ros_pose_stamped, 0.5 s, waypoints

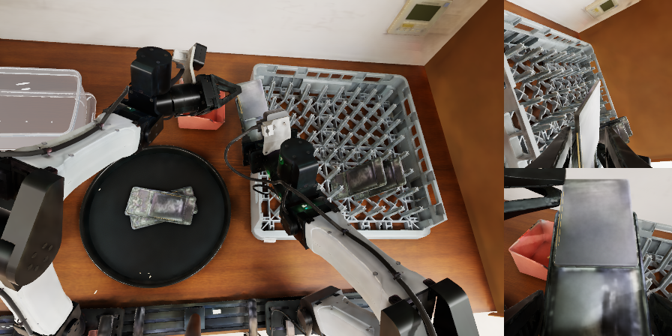R 385 -129 184, 90 24 -35, 28 -96 6, 73. L 454 -64 227, 39 -89 -22, -33 -36 87, 24. Camera 48 -12 760, 39 -15 -91, -3 -99 15
right_pose: {position: {x: 0.3853, y: -0.1289, z: 0.1840}, orientation: {x: -0.811, y: -0.133, z: -0.567, w: 0.056}}
right_gripper: {position: 0.0727}
left_pose: {position: {x: 0.4543, y: -0.0643, z: 0.2272}, orientation: {x: 0.780, y: -0.021, z: 0.267, w: 0.566}}
left_gripper: {position: 0.0245}

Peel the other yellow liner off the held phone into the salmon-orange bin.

right_pose: {position: {x: 0.3847, y: -0.1294, z: 0.1841}, orientation: {x: -0.810, y: -0.133, z: -0.569, w: 0.057}}
right_gripper: {position: 0.0537}
left_pose: {position: {x: 0.4565, y: -0.0642, z: 0.2228}, orientation: {x: 0.781, y: -0.018, z: 0.265, w: 0.565}}
left_gripper: {position: 0.0213}
